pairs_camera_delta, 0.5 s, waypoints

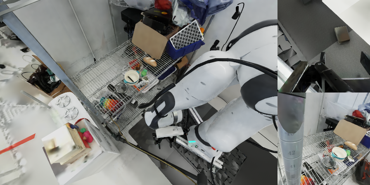R 160 328 779, 11 94 32, -99 12 -2, 65. Camera 961, 0 -46 -89

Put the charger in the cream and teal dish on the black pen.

position x=-12 y=+36 z=-1 rotation rx=-0.5 ry=-1.6 rz=+1.5 grip=-1
